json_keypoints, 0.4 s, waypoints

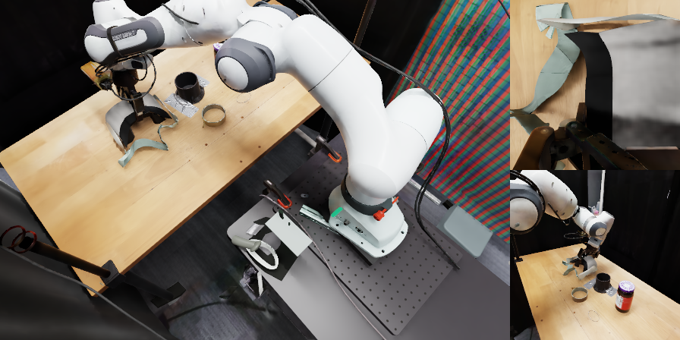R 665 324 53, -27 26 -93, 96 5 -26, 81. Camera -88 427 913, 36 -29 -89, -64 -77 -1
{"arm": {"points": [697.1, 292.6, 164.2, 616.2, 321.5, 66.4, 713.6, 326.7, 39.6]}}

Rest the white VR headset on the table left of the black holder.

{"arm": {"points": [696.1, 291.9, 166.7, 633.8, 322.2, 63.9, 693.7, 325.1, 47.3]}}
